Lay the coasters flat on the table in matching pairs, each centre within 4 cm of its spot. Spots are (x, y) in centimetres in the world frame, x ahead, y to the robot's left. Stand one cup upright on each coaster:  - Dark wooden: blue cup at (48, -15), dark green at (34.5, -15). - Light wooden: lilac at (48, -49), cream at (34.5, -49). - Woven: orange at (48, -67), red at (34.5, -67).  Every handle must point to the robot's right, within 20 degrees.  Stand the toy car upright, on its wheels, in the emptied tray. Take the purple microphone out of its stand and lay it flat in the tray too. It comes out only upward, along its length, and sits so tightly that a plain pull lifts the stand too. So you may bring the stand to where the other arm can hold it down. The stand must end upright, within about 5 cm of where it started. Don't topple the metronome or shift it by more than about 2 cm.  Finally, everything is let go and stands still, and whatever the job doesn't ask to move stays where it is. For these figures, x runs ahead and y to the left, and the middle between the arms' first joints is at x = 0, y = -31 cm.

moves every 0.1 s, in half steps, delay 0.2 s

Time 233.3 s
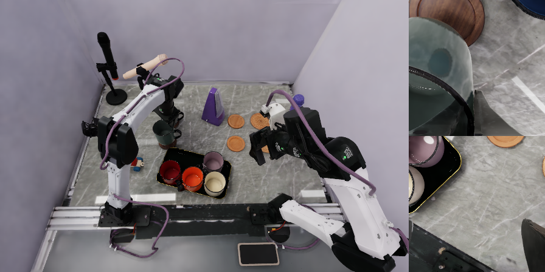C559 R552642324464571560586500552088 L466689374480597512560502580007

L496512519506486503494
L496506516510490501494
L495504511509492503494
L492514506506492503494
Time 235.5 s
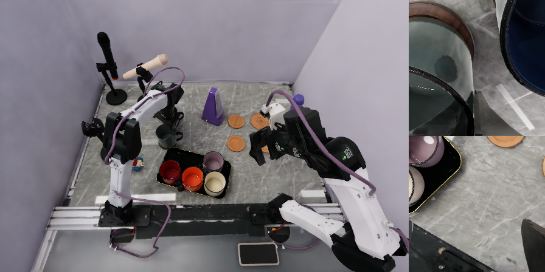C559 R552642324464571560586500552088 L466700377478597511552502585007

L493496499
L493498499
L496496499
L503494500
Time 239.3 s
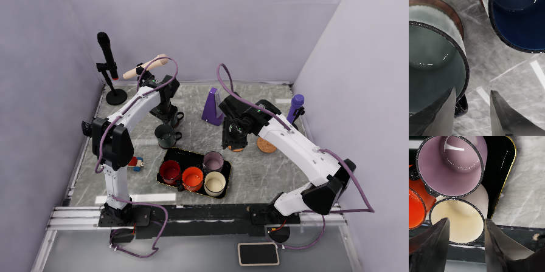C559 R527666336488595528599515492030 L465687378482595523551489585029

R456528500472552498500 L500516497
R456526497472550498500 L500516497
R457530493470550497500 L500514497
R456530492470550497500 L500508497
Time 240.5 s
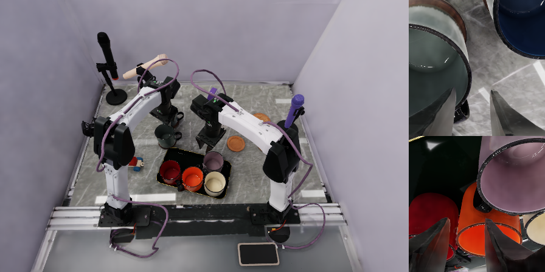C559 R508682341498600503579503438030 L465689378481596521551491586029

R502528486490508493500
R502530486490508493500
R504532484490506493500
R505526483490506493500
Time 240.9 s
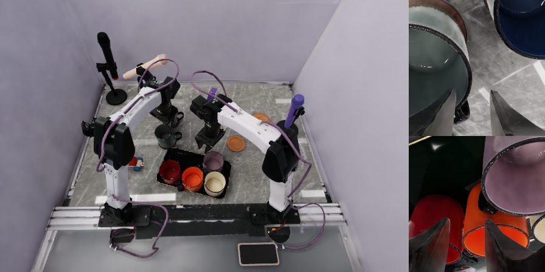C559 R507684342498600503577503436030 L465689378481596521551491586029

R505520483491504495500
R507514484493504493500
R508514483493502493500
R509512481493502493500
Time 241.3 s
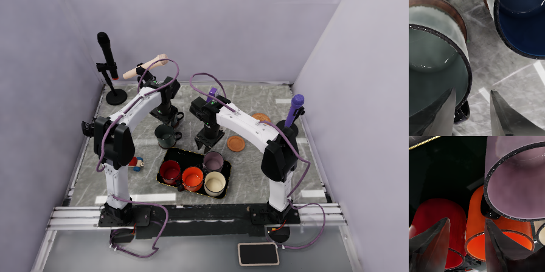C559 R506685342498600502576503435030 L465689378481596521551491586029

R509512481493502493500
R509510484493502493500
R508506488494502495500
R507504493
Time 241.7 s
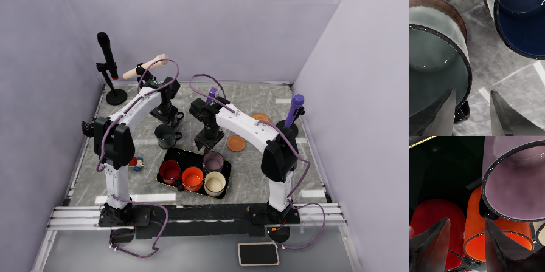C559 R506686341499600501576502434030 L465689378481596521551491586029

R507502493
R505500494
R504500496
R503500497
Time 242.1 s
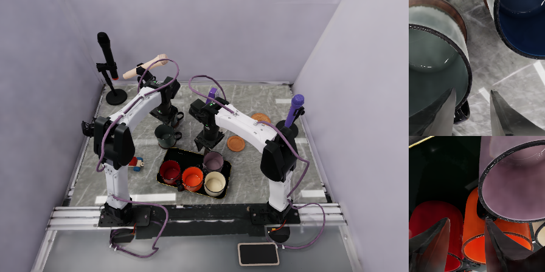C559 R507687340500600500575500434030 L465689378481596521551491586029

hold
hold
hold
hold
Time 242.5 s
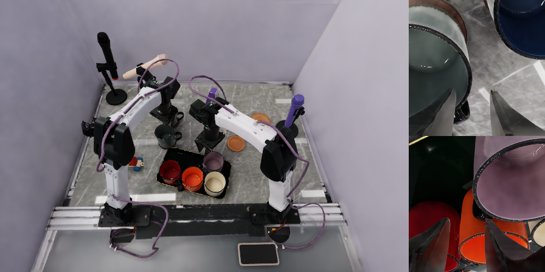C559 R507687340501600499575499434030 L465689378481596521551491586029

R504522501
R507540501
R509550503
R500532511504498507500
R492522520509498511500
R489518520509498511500
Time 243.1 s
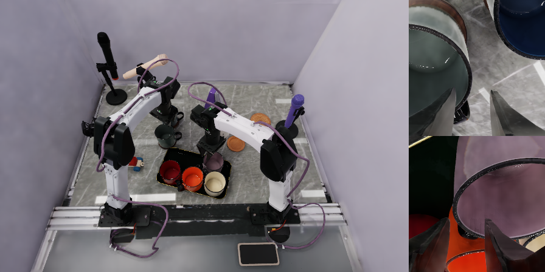C559 R510694337505600495575493434030 L465689378480596521551491586029

R491518519509498508500
R491514519509498508500
R491512519509498508500
R493514516507498507500
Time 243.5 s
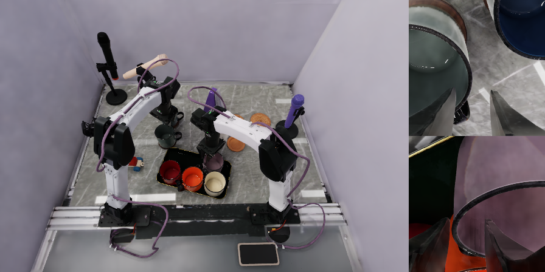C559 R509698337503600496575495434030 L465689378480596521551491586029

R493514516507498507500
R493514516506498505500
R493510516506498505500
R495506514506498505500
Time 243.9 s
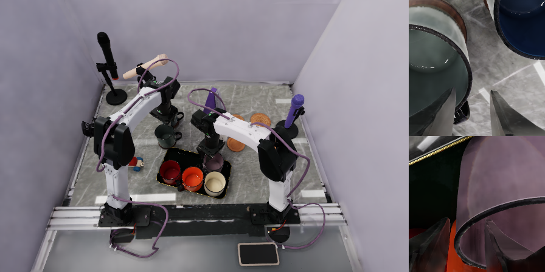C559 R509700338502600497575496434030 L465689378480596521551491586029

R498504514504498504500
R499504513504498504500
R496502513504498504500
R496502513504498504500
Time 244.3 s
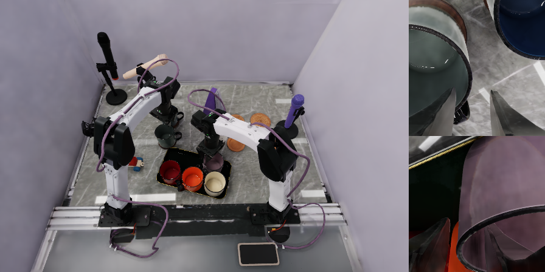C559 R509701338502600497575497434030 L465689378480596521551491586029

R498500511
R500500508
R502500507
R503500506
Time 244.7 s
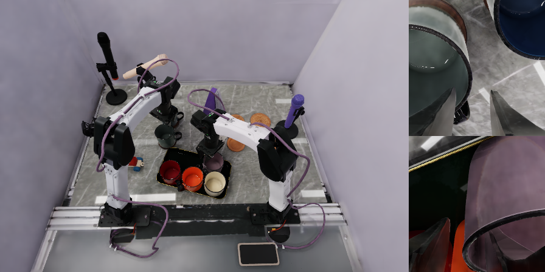C559 R508701339500600499576499435030 L465689378480596521551491586029

R503500503
hold
hold
hold
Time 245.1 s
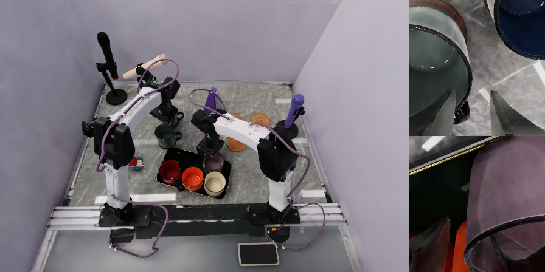C559 R508701339500600499576499435030 L465689378480596521551491586029

hold
R500498500500500500470
R500498500500500500470
R499498501500500500481
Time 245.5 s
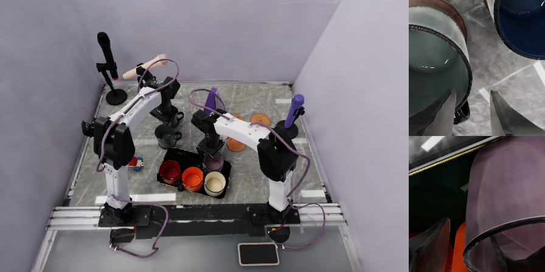C559 R508701339500600499576499435019 L465689378480596521551491586029

R499498501501500501492
R499498501501500501492
R499498501501500501492
hold
